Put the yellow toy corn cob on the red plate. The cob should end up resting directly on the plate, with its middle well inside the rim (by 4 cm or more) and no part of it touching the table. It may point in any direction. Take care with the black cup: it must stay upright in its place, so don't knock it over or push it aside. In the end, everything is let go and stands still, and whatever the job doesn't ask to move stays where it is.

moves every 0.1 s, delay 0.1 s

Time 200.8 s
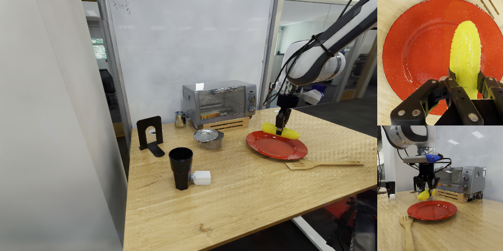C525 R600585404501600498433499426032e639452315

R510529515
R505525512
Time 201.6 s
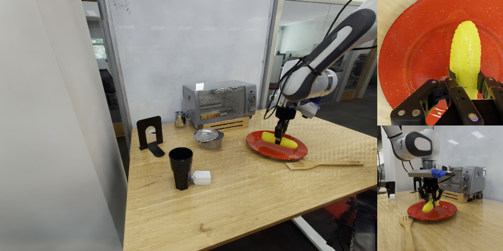C525 R603598407501600497433499426032e634456324

R501509505503500501490
R501510505
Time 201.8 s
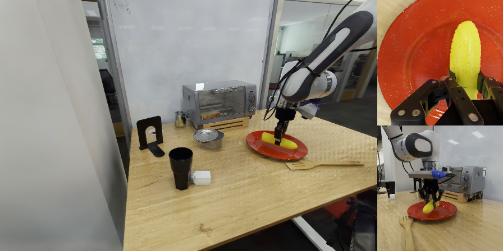C525 R603599407501600497433499426032e633457325

R501507504
R500505504
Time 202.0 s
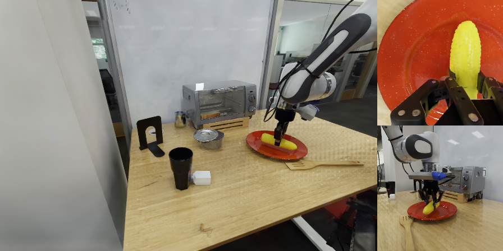C525 R603600407501600498433499426032e633457326

R500502504
R500501504
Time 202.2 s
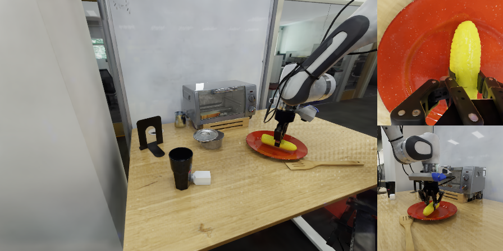C525 R603601407502600498433499426032e633458326

R500500504
R500500504
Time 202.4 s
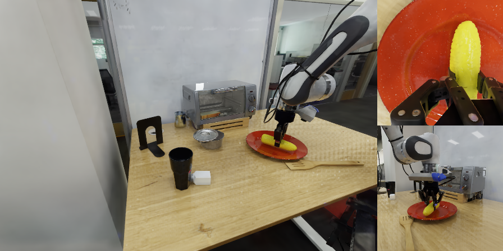C525 R603601407501600498433499426032e633458326

R501500502
R501501500
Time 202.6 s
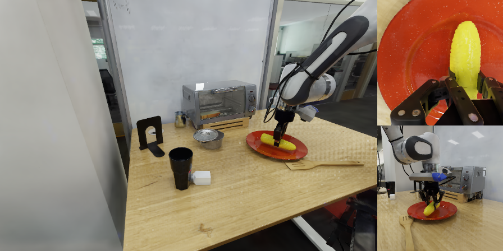C525 R603601408501600499433500426032e633458326

R501501499
R501501498
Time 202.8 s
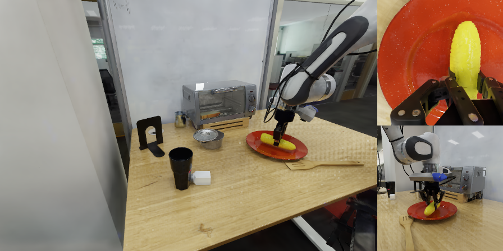C525 R603601409501600500433500426032e633458326

R501500497
R501500497
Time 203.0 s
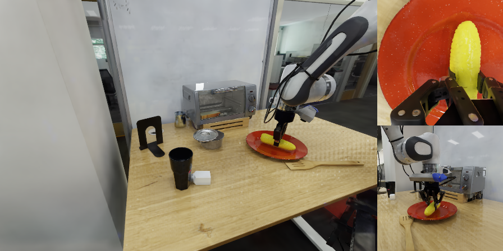C525 R603601409501600500433500426032e633458326

R500499498
hold
